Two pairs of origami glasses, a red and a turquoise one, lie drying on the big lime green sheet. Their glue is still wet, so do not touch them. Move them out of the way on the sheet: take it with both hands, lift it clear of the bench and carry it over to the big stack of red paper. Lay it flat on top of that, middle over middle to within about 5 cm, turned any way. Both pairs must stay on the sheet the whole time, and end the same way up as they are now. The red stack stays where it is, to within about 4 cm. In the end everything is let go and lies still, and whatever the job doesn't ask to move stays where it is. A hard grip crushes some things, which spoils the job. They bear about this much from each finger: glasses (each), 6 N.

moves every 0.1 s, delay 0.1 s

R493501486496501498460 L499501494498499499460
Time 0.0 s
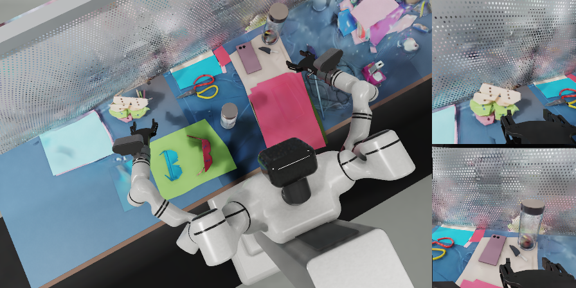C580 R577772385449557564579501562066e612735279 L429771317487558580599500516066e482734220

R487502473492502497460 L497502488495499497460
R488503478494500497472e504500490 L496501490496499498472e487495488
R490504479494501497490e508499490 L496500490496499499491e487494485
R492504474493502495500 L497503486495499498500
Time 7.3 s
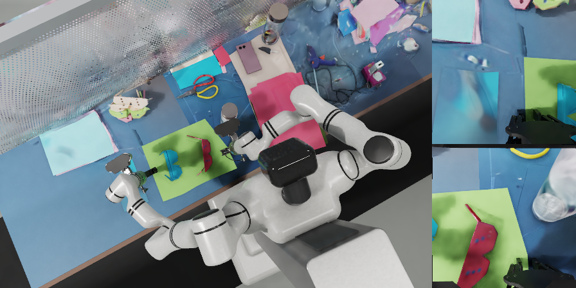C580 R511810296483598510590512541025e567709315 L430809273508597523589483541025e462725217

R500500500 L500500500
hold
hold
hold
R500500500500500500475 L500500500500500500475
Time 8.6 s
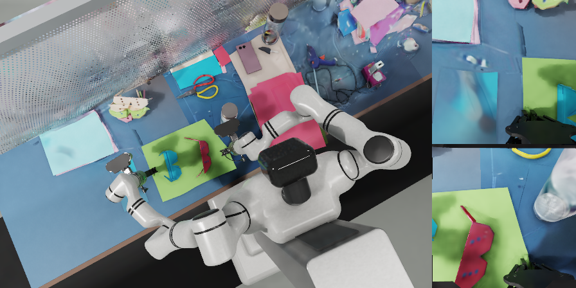C580 R511809296482598510590512542009e567709315 L430809273509597523589482541009e462725218

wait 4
R501494500 L499494499
R501488500 L499488499
R500481501 L499480500
R500476501 L499476500
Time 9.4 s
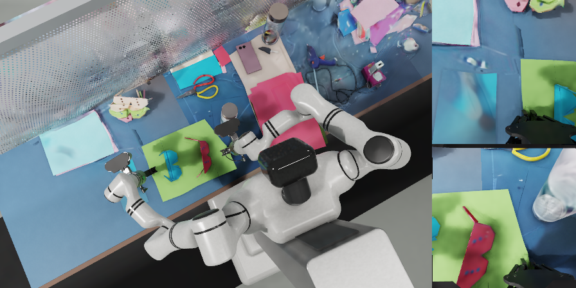C580 R511806295483598510590512542009e567708315 L431806273509597523590482541009e461725217

R499484501 L499485500
R499495501e497493503 L499496499
Re498495502
hold
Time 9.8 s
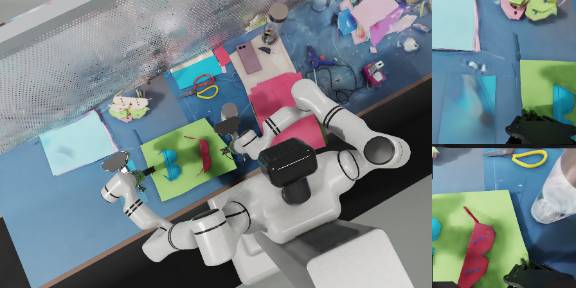C580 R511801296483598510590512542009e566705317 L430801273509597523590482541009e460724216

hold
hold
R499492500 L499491499
R498483499 L499483499
R496471500 L497471500
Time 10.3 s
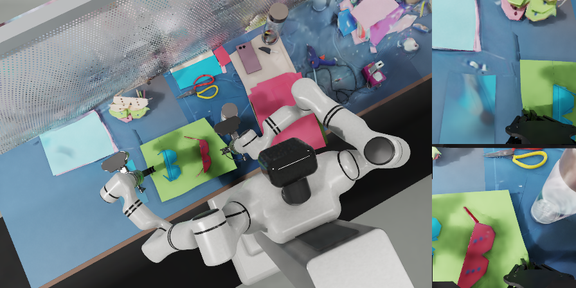C580 R511799295483598510590512542009e566703318 L430799273509597523589482541009e459723216

R496463500 L496463499
R493455506 L493456507
R491451512 L491452513
R490451519 L490450520
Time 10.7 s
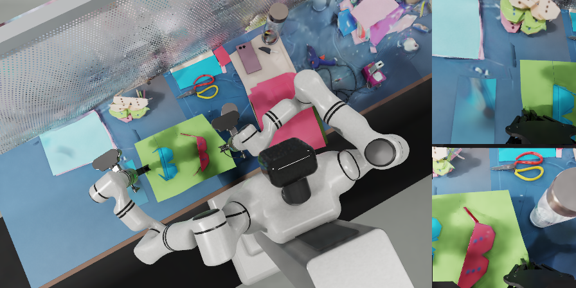C580 R508783296483598510590512542009e564695321 L428783274509597523589482542009e454718217

R490452522 L490451523
R491452524 L491452524
R492452524 L493451525
R504454523 L504453523
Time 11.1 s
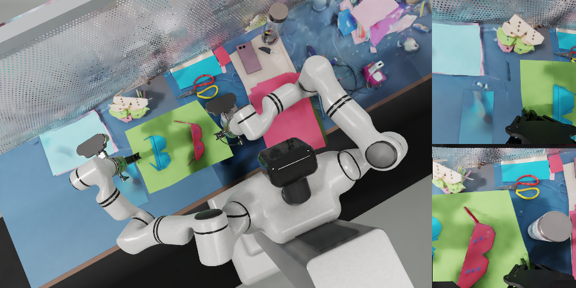C580 R505763305483598510590512542009e564683325 L424763282509597523589482542009e444709226

R515455523 L515455522e485472516
R524470521500499500492 L525471519500500501492e491482508
R528485519 L529485515
R531492516 L532493512500500500492
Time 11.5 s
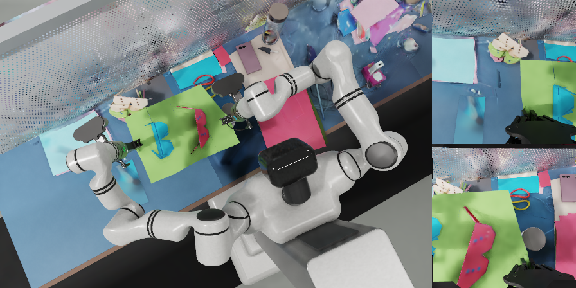C580 R511749314482598510590512543009e571675331 L431748290507597523589483543009e439700233

R532495517500499499492 L534497512
R533499517e533508511 L535500512500500500492e499497505
R534500517500499500492e535510509 L535501512e497493504
R532500516 L533499511500500500492
